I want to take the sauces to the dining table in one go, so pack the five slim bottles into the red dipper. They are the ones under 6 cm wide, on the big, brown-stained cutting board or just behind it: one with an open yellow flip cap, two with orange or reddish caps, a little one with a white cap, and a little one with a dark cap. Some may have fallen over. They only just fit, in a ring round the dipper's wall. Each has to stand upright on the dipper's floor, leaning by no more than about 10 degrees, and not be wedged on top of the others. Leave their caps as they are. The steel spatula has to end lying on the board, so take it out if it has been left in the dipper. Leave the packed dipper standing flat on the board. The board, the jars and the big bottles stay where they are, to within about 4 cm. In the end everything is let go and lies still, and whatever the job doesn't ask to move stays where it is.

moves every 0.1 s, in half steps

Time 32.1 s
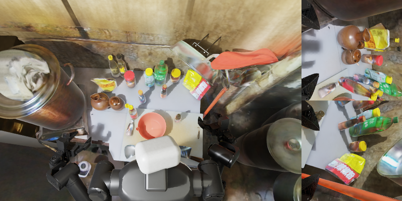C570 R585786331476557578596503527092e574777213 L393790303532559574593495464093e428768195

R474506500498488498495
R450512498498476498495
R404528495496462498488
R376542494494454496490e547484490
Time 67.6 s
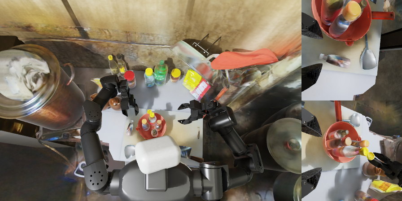C570 R539783327432573504505500600069e619750251 L463812334506588453400505498054e425729305

L480606494536550501500
L497572492525536494500
L505548492515526491500
L504522496506512494500
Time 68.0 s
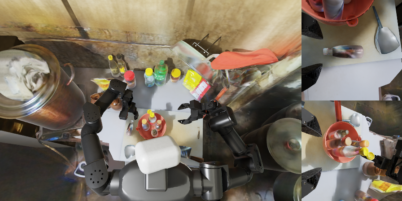C570 R539783327432573504505500600069e619750251 L460826333498595468403506522055e424732304

L504504498
hold
hold
hold
L498528496500500500496
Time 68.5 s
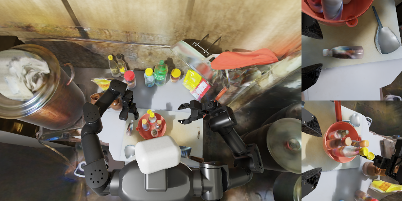C570 R539783327432573504505500600069e619750251 L461826332498595468403506523055e424733304

L496558494
L499568488498498500492
L503560488498498500493
L503540492498498500493
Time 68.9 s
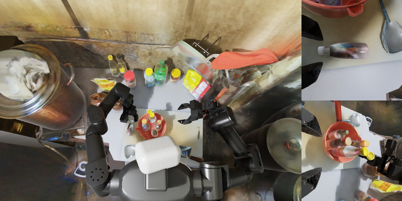C570 R539783327432573504505500600069e619750251 L460839331498595468403506522048e430738303

L502526494
L500512498500500500460
L500506498500500500460
L502502498500500500464
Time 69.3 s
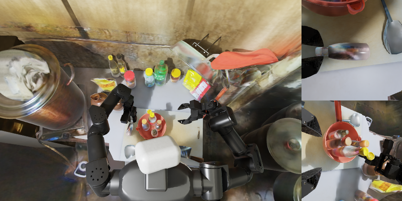C570 R539783327432573504505500600069e619750251 L460841331499595468403506522020e432739303

L500502500500500500481e500490504
L500502500500500500481e500490504
L494500500500502502481
hold
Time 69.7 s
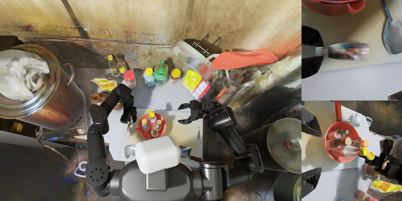C570 R539783327432573504505500600069e619750251 L460841331499595468403506522020e432738303

hold
hold
hold
hold
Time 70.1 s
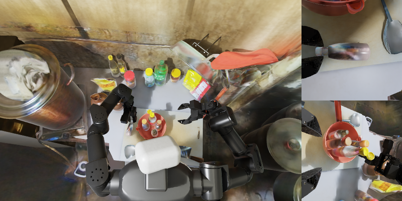C570 R539783327432573504505500600069e619750251 L460841330499595467403506522020e430738303

L500472502510502499490
L502444502518506495490
L503424492529514490490
L507432490529514490490
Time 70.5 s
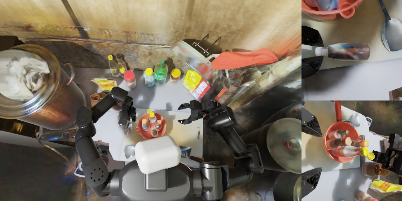C570 R539783327432573504505500600069e619750251 L460831331500598482404505528020e412735297

L509412485539518487490
L505436488531514490490
L514410479539518483490
L518382477554524478490
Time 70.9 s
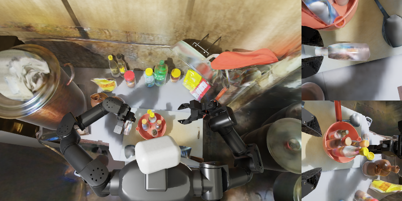C570 R539783327432573504505500600069e619750251 L462815329509599509408504540020e393729285

L535360467560530471490
L547366462559530468490e417466385
L562380453557528466490e433466384
L574388450557526464490
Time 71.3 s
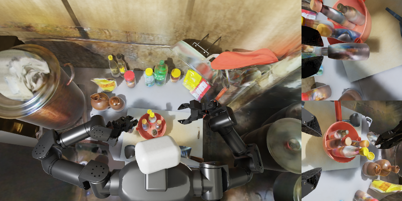C570 R539783327432573504505500600069e619750251 L473789323536582545419503559020e377722263

L579410436553526462490
L578428430551524458490
L566468421543520459490
L559496416539518457490
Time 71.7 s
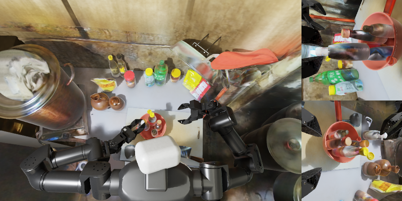C570 R539783327432573504505500600069e619750251 L488774315562546564429498570020e371715246

L541516431529514464490
L522530446518512473490
L506532468503506488490
L498514494
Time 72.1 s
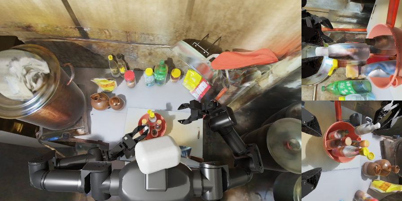C570 R539783327432573504505500600069e619750251 L492777307572529564434500575020e372720244

hold
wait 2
L502528502
L501558508
L500590506
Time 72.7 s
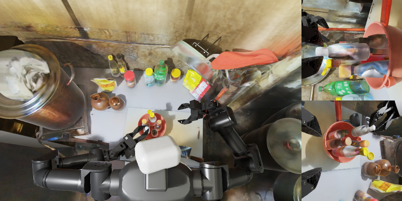C570 R539783327432573504505500600069e619750251 L492784308572528564434499575020e373726245

L500600504
L502606502
L506602502
L506584500
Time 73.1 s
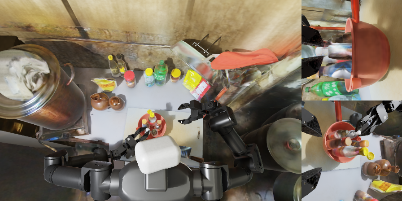C570 R539783327432573504505500600069e619750251 L493803309572528564434500575020e378738248

L504570498e525550494
L502550498e519538491
L500538502
L500526502
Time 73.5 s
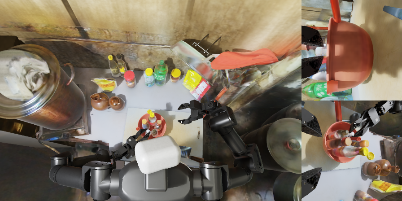C570 R539783327432573504505500600069e619750251 L493812309572528564434500575020e381744247

L500520502
L500510500
hold
hold
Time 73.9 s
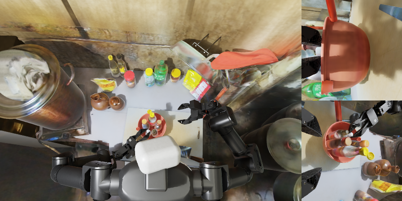C570 R539783327432573504505500600069e619750251 L493815309572528564434500575020e382746247

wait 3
L500502500500500500517
L500502500500500500517
L500502500500500500515
L500498500500500498507
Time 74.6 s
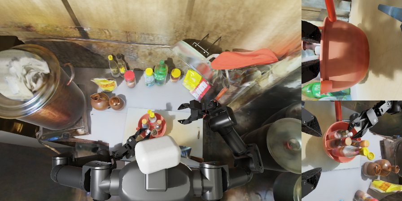C570 R539783327432573504505500600069e619750251 L493815309572528564434500575034e382746247

hold
hold
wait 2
L489484489
L477468480
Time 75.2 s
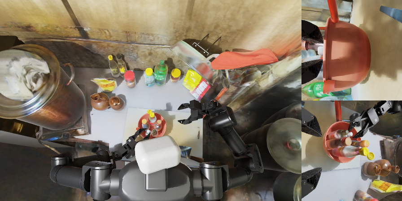C570 R539783327432573504505500600069e619750251 L492813308572527564434500575035e380744246

L459446465500500502507
L447430454500500500507
L446430452500500500517
L449436454500500502514
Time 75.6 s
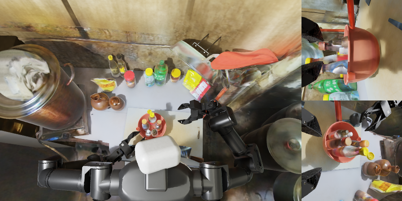C570 R539783327432573504505500600069e619750251 L482800300572527564434500575046e374730242

L464452467500500500517
L476468478500500500511
L487486489500500500507
L494494496
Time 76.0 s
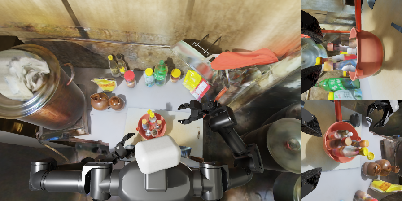C570 R539783327432573504505500600069e619750251 L478794296572527564434500575059e371721240

hold
hold
hold
hold
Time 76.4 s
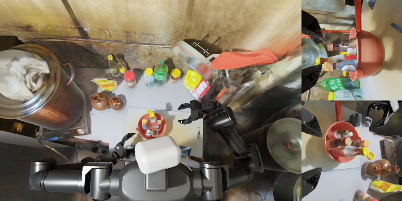C570 R539783327432573504505500600069e619750251 L478794296572527564434500575060e371721240

hold
hold
hold
hold
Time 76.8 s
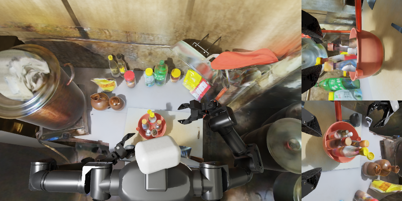C570 R539783327432573504505500600069e619750251 L478794296572527564434500575060e371721240

hold
hold
hold
hold
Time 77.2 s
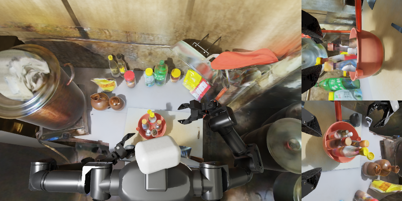C570 R539783327432573504505500600069e619750251 L478794296572527564434500575060e371721240

done
